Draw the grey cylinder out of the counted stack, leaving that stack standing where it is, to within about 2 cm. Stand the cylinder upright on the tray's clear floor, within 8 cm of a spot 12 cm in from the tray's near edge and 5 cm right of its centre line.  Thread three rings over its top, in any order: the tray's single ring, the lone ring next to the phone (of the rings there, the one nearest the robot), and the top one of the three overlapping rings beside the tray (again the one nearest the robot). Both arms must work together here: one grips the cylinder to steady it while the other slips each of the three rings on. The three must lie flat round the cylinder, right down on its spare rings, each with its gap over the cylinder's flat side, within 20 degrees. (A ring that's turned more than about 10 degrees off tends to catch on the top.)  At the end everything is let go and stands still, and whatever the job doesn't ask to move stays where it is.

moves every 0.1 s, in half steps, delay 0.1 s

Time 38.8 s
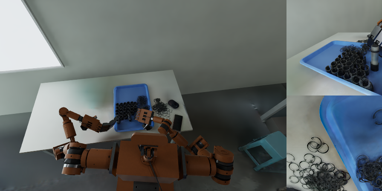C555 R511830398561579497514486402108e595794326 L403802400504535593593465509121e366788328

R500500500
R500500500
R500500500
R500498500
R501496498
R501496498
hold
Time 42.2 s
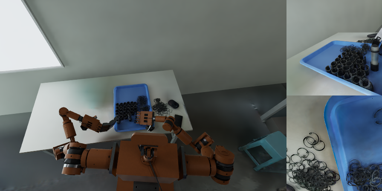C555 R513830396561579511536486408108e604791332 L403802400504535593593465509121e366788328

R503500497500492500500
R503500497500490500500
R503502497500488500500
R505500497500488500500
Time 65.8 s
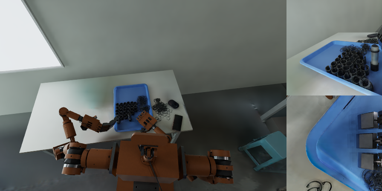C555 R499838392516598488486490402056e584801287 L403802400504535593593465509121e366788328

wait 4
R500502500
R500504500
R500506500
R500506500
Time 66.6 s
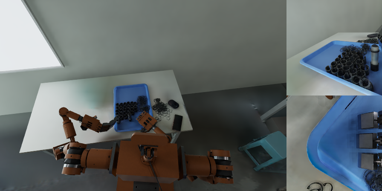C555 R499839391516598488486490402056e584801287 L403802400504535593593465509121e366788328

R500504500
R500504500
R500504500
R500500500
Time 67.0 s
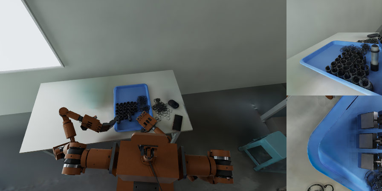C555 R499839391516598488486490402056e585801287 L403802400504535593593465509121e366788328

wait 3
R500502500
R500504500
R500504500
R500500500
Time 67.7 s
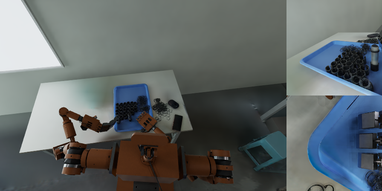C555 R499840391516598488485490402056e585801287 L403802400504535593593465509121e366788328

R500500500
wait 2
R501496496
R500494492
R500498492
R502498494
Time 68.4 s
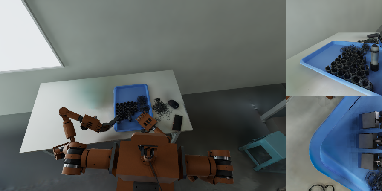C555 R499840390517598488486490401056e585801286 L403802400504535593593465509121e366788328

R501498496
R501500496
R501500496
R500500494
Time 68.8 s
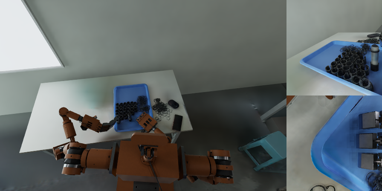C555 R499839389517598488486490401056e585801285 L403802400504535593593465509121e366788328

R500500494
R501500496
hold
hold
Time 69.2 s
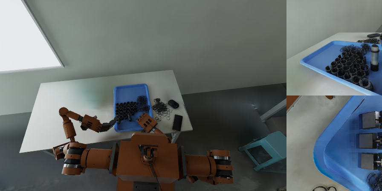C555 R499839388517598488486490402056e585801284 L403802400504535593593465509121e366788328

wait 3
R501500498
R499500496
R500500494
R502500494
R501500496
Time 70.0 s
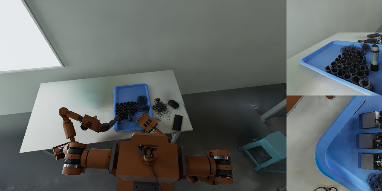C555 R500839388517598488486490402056e585801283 L403802400504535593593465509121e366788328

R501500496
R502500494
R500500494
hold
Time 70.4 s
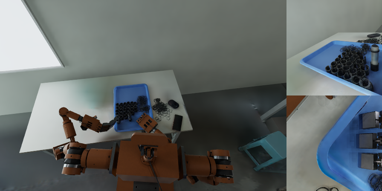C555 R500839387516598488486490402056e585801283 L403802400504535593593465509121e366788328

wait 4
R501500498
R501500496
R501500496
hold
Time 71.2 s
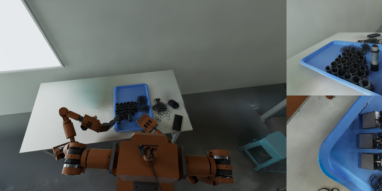C555 R500839386516598488486490402056e585801282 L403802400504535593593465509121e366788328

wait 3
R501500498
R501500496
R501500496
hold
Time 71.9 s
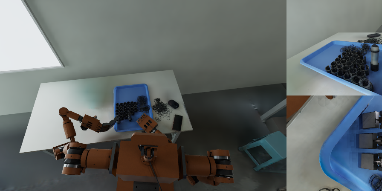C555 R500839385516598487486490402056e585801281 L403802400504535593593465509121e366788328

hold
hold
hold
R499500498
R499500496
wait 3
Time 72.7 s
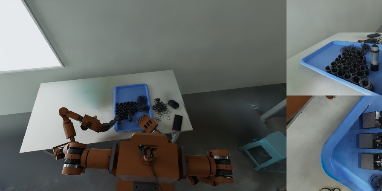C555 R500839385517598488486490402056e585801281 L403802400504535593593465509121e366788328

hold
hold
R501500496
R502500494
R499502496
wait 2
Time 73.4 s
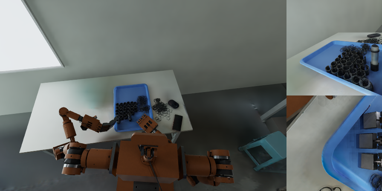C555 R501839385517598489485491401056e585801280 L403802400504535593593465509121e366788328

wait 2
R499498498
R499496496
R500488494
R500482494
R500482494
R500480494
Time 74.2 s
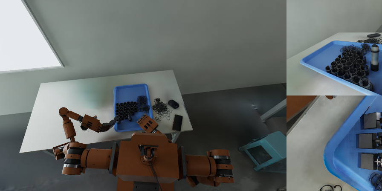C555 R501837384518598489485491401056e585801278 L403802400504535593593465509121e366788328

R500482494
R500484494
R500488492
R500488492
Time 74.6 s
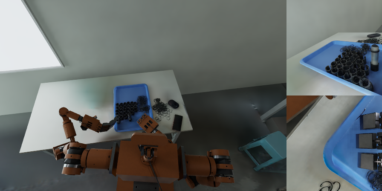C555 R501834383518598489485491401056e583800276 L403802400504535593593465509121e366788328

R500492492e485494485
R498496493e487494486
R496498493
R498498493
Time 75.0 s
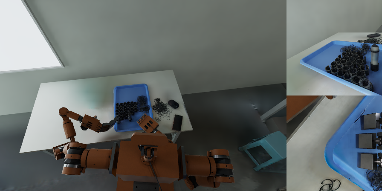C555 R502832382519598489485492401056e581799274 L403802400504535593593465509121e366788328

R498498493
R498498493
R498500491
R498500491
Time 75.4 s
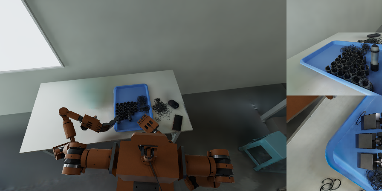C555 R502832381519598490485493401056e581799273 L403802400504535593593465509121e366788328

R496500491
R496500491
R496500491
R496500491
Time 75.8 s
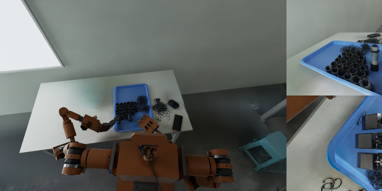C555 R503832381519598490485493401056e581799273 L403802400504535593593465509121e366788328

R496500493
R495500495
R495500495
R493500494
R495500495
R495500495
R493500494
R495500495
R495500496
R494500498
R494498498
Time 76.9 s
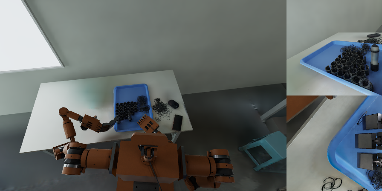C555 R503832381519598490485493401056e581799272 L403802400504535593593465509121e366788328

R494498498
R496498499
R496494499
R497496497
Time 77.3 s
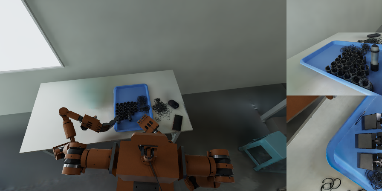C555 R502831381519598490485493401056e581799273 L403802400504535593593465509121e366788328

R497498497
R497500497
R497500497
R497500497
R497500497
R497500497
R497498497
R497498497
R497496497
R497496497
R497496497
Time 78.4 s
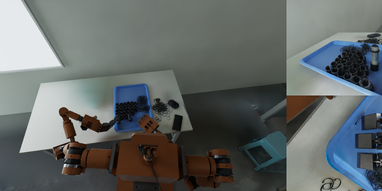C555 R502831381518598489485492401056e581799273 L403802400504535593593465509121e366788328

R496498499
R500498500
hold
hold
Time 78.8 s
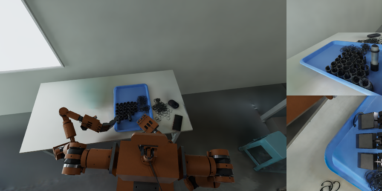C555 R501830380517598488486490402056e580799273 L403802400504535593593465509121e366788328

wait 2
R500502500
R501504498
hold
R501502498
R501502496
R499504496
hold
R501502498
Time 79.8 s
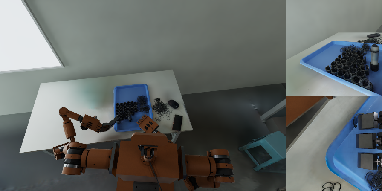C555 R501831379517598488486490402056e581799272 L403802400504535593593465509121e366788328

R501500496
R502500494
R502502494
hold
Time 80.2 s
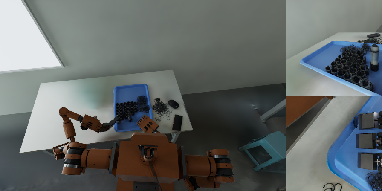C555 R501831378516598488485490402056e581799271 L403802400504535593593465509121e366788328

R501500498e492496491
R499500496e493496490
R498500493
hold
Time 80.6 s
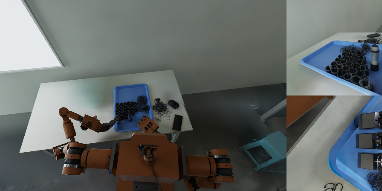C555 R501831378517598488486490402056e580798270 L403802400504535593593465509121e366788328

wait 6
R501500498
R501500496
R501494498
R500486500
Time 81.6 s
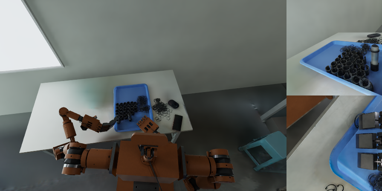C555 R501831377517598488486490402056e580798269 L403802400504535593593465509121e366788328

R500480500
R500478500
R495488509506496502500
R493498519512490501500
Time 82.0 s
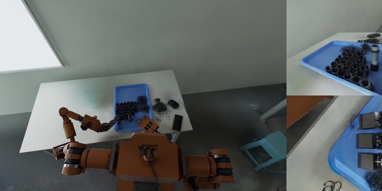C555 R501828377517598489486491401056e580798270 L403802400504535593593465509121e366788328

R494502521514488502500
R495502519512490501500
R495502517510490501500
R493502517508492502500
